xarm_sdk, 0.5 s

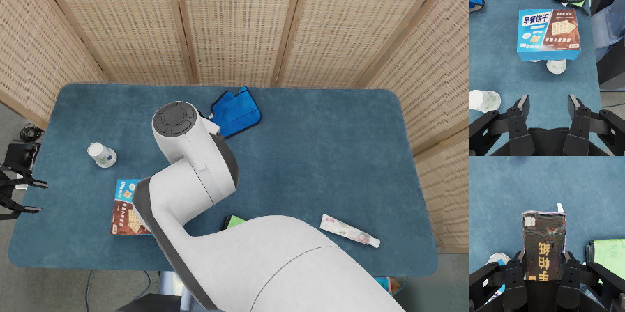R 449 102 198, 3 1 -100, -40 -92 -2, 40. L 345 480 244, 3 -50 -87, -100 -7 1, 50. Camera 251 -3 873, 36 1 -93, 8 -100 2
right.set_servo_cartesian([449.0, 102.2, 197.5, -178.7, -1.0, -23.6])
right.set_gripper_position(404)
left.set_servo_cartesian([344.6, 479.7, 243.7, 179.5, -30.1, -85.6])
left.set_gripper_position(498)

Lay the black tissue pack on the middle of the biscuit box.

right.set_servo_cartesian([400.9, 181.5, 202.3, -179.9, -0.3, -23.9])
right.set_gripper_position(251)
left.set_servo_cartesian([344.6, 479.7, 243.9, 179.5, -30.1, -85.6])
left.set_gripper_position(499)
